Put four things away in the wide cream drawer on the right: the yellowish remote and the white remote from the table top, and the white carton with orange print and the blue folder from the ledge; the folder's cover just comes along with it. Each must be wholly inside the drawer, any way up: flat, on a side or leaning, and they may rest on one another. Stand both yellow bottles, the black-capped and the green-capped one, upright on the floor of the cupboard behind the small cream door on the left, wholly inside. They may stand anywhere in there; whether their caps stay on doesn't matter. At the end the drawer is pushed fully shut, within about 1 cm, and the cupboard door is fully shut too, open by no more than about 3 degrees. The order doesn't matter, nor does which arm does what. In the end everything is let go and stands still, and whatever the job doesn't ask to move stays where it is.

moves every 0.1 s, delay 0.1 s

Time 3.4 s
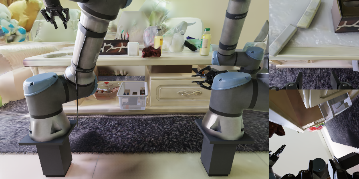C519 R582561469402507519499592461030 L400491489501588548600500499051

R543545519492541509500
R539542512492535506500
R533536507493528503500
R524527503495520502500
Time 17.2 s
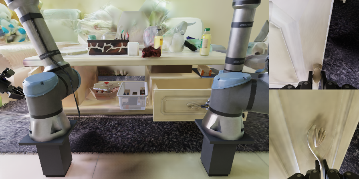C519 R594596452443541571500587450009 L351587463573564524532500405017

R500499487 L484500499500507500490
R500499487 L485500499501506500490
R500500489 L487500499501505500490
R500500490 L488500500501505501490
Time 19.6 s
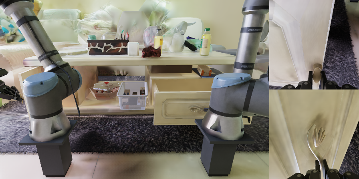C519 R594596442444542571500586450009 L340587462576564512515500401017

L498500501
hold
hold
hold
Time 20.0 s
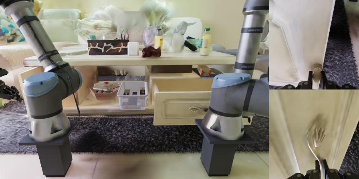C519 R594596442444541571500586450009 L340587462576565511515500401017

hold
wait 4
R500499501500500500521 L500500501501500500540
R500499501500500500521 L500499501501500500540
R500499501500500500521 L500499501501500500540
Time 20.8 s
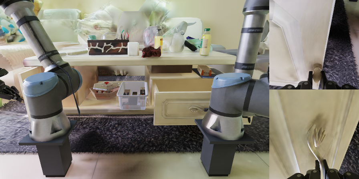C519 R594596442444541571500586450009 L340587462576565511515500401017

R500499500500500500521 L500499501501500500540
R500500500500500500512 L499500501500500500540
L499500500500500500540
L499500500500500500528
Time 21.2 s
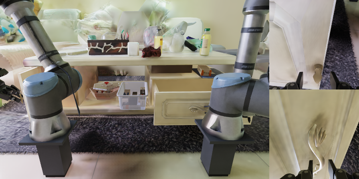C519 R594595442443541571500586450029 L340587462576564511515500401053

L499500500500500500520
L500500500500500500518
L500500500500500500509
hold
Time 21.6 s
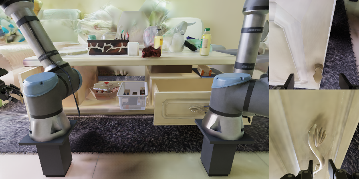C519 R594595442443541571500586450030 L340586463576564511515500401077

hold
L499495500498499501500
L498480500495495505500
L496459500490489511500
L496436500486481518500
L499417498483474523500
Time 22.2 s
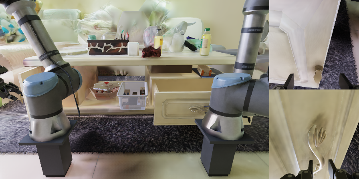C519 R594596442443541571500586450030 L339582463573568512519497402077

L504404497482468527500
L510400495483464528500
L515405494485463527500
L518418494488466524500
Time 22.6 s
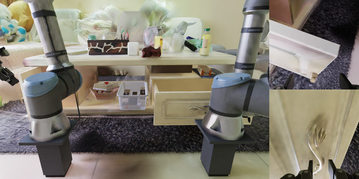C519 R594596442443541571500586450030 L339564462556581515539490408077

L517438495492473518500
L513460496495482512500
L509477497498489507500
L505488498499494504500
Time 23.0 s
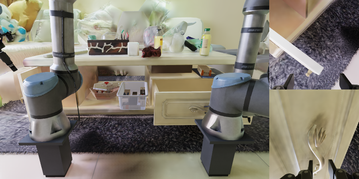C519 R594596442443541571500586450030 L343544461535592520564492424077

L503495499500497502500
L501498499
hold
L500499502
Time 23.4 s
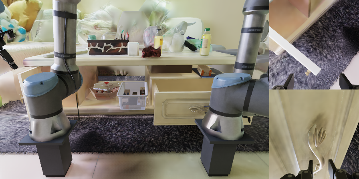C519 R594596442443541571500586450030 L344542461532593520567493426077

L499497507498499500500
L498493516497499501500
L497489527495497501500
L497484539493496502500
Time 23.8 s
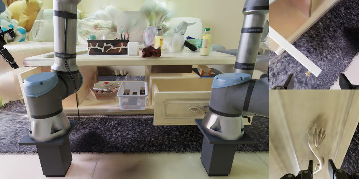C519 R594596442443541571500586450030 L344541462531593520568493427077

L498480552492495503500
L501477565491493504500
L505474577491492505500
L512471588492491506500
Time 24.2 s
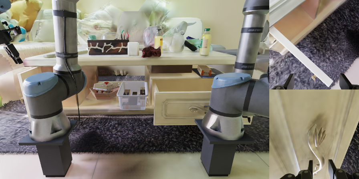C519 R594596442443541571500586450030 L343537473528595515571490431077

L520469597492490507500
L530467605493489508500
L541467610495488508500
L552467613496487508500
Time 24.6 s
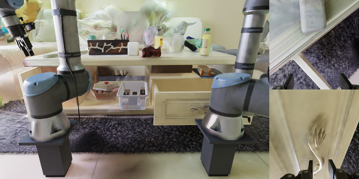C519 R594596442443541571500586450030 L346530492523597511577489437077

L543475587498490506500
L551476586499490506500
L559476585500490505500
L569475588501490505500
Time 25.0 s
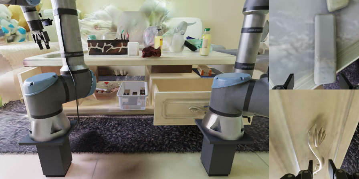C519 R594596442443541571500586450030 L359522519515598510584493446077

L577475588502489505500
L581476583502490504500
L579479573503490503500
L573482562503492502500
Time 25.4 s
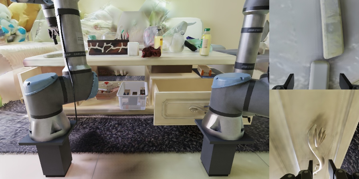C519 R594596442443541571500586450030 L376516539510599513589497454077

L562486549503493502500
L547490535502495501500
L530494523501497501500
L518497513
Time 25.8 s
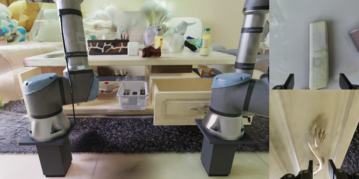C519 R594596442443541571500586450030 L391512552507598516591500459077

L509499508
L504501504
L502501503
L501502502
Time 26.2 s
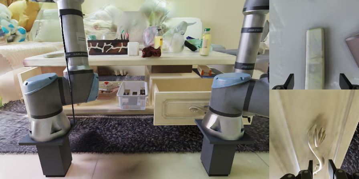C519 R594596442443541571500586450030 L394511554507598516592500460077

L501502501
L500501501
hold
hold
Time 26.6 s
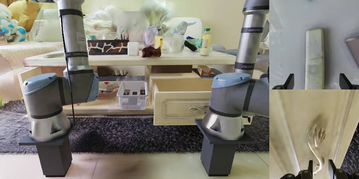C519 R594596442443541571500586450030 L395511554507599516592500460077

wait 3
L500513502
L501542506
L503571509500499500500
L504578508
L504563506
L504542503
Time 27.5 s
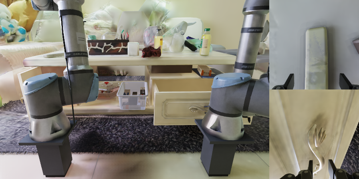C519 R594596442443541571500586450030 L395524556507599516592500460077

L503524501
L502512500
L501507500
L501504500
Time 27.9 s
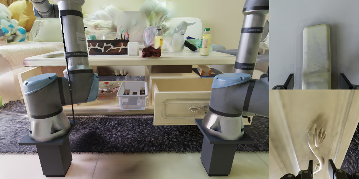C519 R594596442443541571500586450030 L395532557507599516592500461077

L500502500
hold
hold
hold
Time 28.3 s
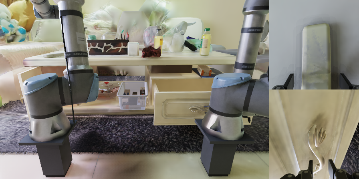C519 R594596442443541571500586450030 L396533557507599516592500461077

hold
L500499500500499500460
L500499500500499500460
L500499500500500500460
hold
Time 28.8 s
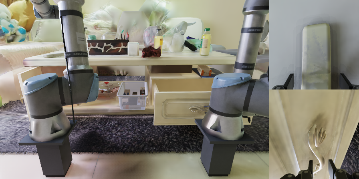C519 R594596442443541571500586450030 L396533557507599516592500461073

L500498500500500500460
L500498500500500500460
L500499500500500500460
L500499500500500500460
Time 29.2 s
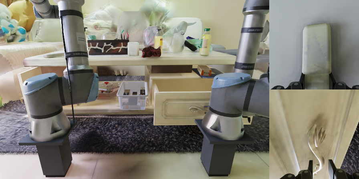C519 R594596442443541571500586450030 L396532557507599516592500461040

L500500500501500500461
L502488497
L508459488
L517421474500499501490
L525389459
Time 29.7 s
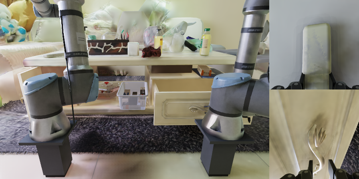C519 R594596442443541571500586450030 L396529556507598516592500461040

L522404463
L524401456499499502490
L521420460
L516442469
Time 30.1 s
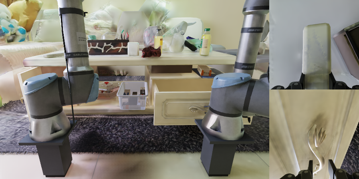C519 R594596442443541571500586450030 L401505547506599516593501462040

L510462479
L506479488
L503490494
L501495497
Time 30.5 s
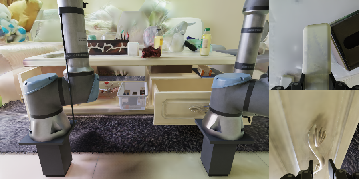C519 R594596442443541571500586450030 L404494541505599515593501462040

L501497498
hold
hold
hold
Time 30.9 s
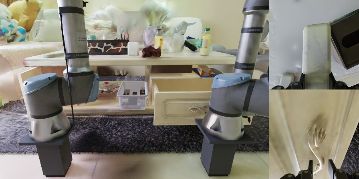C519 R594596442443541571500586450030 L405493541504599515593502462040

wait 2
L504502500
L518503497501502502490
L539505492501504504490
L563507484502507507490
L587509474504510510490
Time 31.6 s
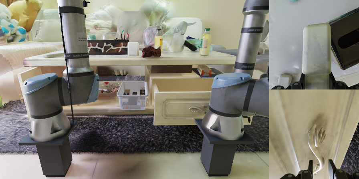C519 R594596442443541571500586450030 L409493540503599516592503461040

L607511463506512512490
L622513449508514513490
L597511457507511511490
L601512446509513511490
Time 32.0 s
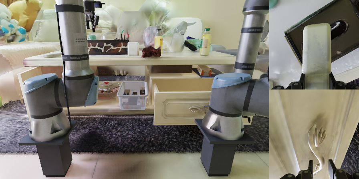C519 R594596442443541571500586450030 L433496532496598520587513453040

L603513434511514510490
L610514419514515510490
L587512432512512508490
L584512423514513507490
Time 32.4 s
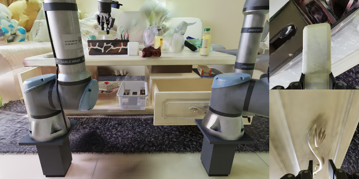C519 R594596442443541571500586450030 L458498517490595529580525445040

L578513416515513505490
L576514407517514504490
L570514402518514502490
L560514405517513501490
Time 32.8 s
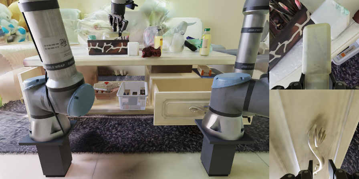C519 R594596442443541571500586450030 L478501498489590542572536441040

L547513414516512499490
L535511428513510499490
L523509447509507499490
L513506466506505499490
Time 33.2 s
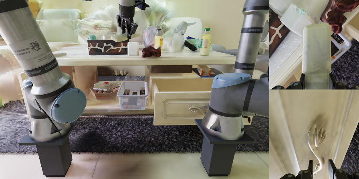C519 R594596442443541571500586450030 L490504477494584555566545439040

L507504480503503499490
L503503490
L501502495
L501502498
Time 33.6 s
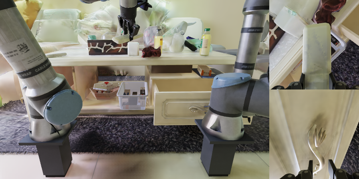C519 R594596442443541571500586450030 L493505470496581558564546439040

hold
L506504502
L521513509499504500490
L545527518497508499490
L572545527495514499490
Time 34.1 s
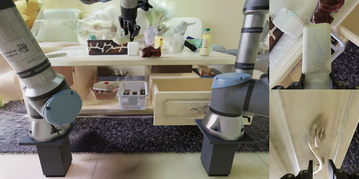C519 R594596442443541571500586450030 L495506471497582558564546438040

L598565533494519498490
L582556527495516498490
L596572527495519498490
L605587524494522497490
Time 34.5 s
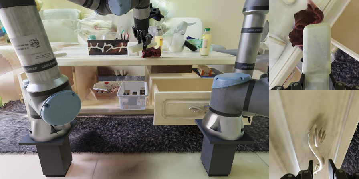C519 R594596442443541571500586450030 L514518477506584554556542429040

L585573518495518498490
L594589515495520497490
L596601509495522497490
L576582505496517497490
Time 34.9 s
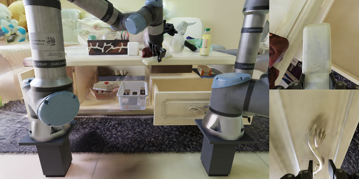C519 R594596442443541571500586450030 L536537482516586549544538419040

L576591500496519497490
L570591495496518497490
L563587493497517497490
L550573492498514498490
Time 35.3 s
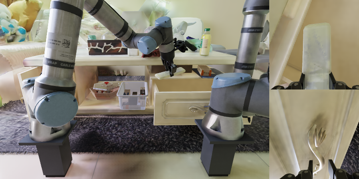C519 R594596442443541571500586450030 L555559482525587542532534411040

L533551494498510499490
L520531496499506499490
L510516499499503500490
L505508500
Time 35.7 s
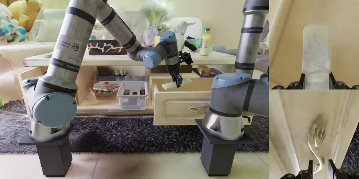C519 R594596442443541571500586450030 L565573481530587538524532408040

L503504501
L502502501
L501502501
hold
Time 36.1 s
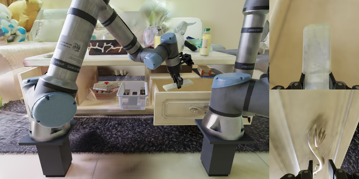C519 R594596442443541571500586450030 L566574481531587538523532408040

hold
hold
hold
L501526502495504504490
L501585502481513513490
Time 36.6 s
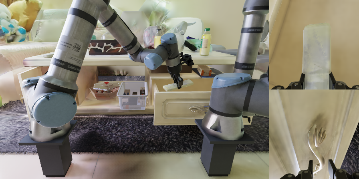C519 R594596442443541571500586450030 L566575481530588537523532408040

L498639498467521518490
L497626497470519516490
L493620493470517514490
L493580494479511509490
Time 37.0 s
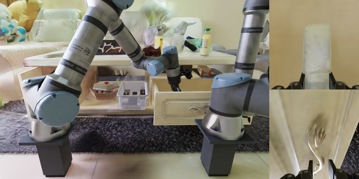C519 R594596442443541571500586450030 L566600481523596516507515401040

L495551495487507505490
L497528497492504503490
L498514498496502501490
L499506499
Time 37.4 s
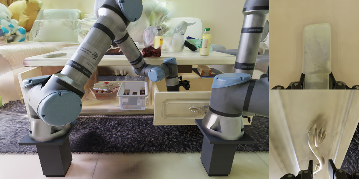C519 R594596442443541571500586450030 L565615479518598501499501400040

L499503500
hold
hold
hold
